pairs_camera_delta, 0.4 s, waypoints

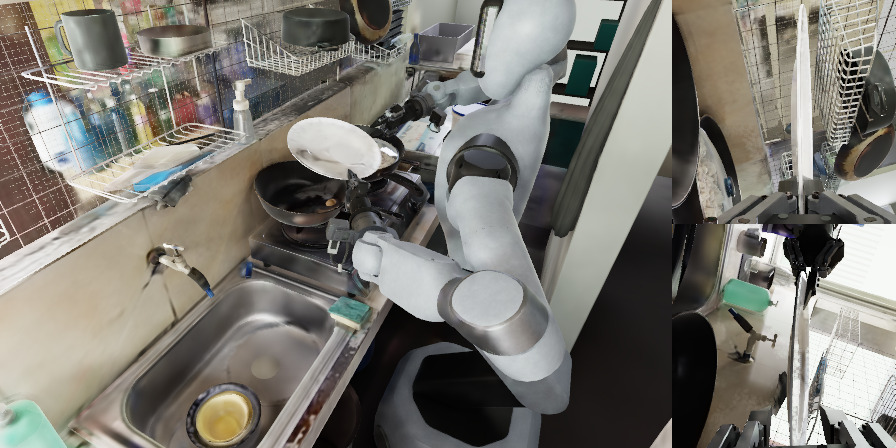R 100 -261 1192, -73 46 -50, 16 -60 -78, 38. L 33 -130 1059, -16 -67 72, 24 -74 -63, 4. Camera 998, 0 -82 -57

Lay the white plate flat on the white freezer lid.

R: position x=-18 y=+14 z=-9 rotation rx=-2.0 ry=-0.7 rz=+0.1 grip=-7 | L: position x=+0 y=+0 z=+0 rotation rx=+0.0 ry=+0.0 rz=+0.1 grip=-4
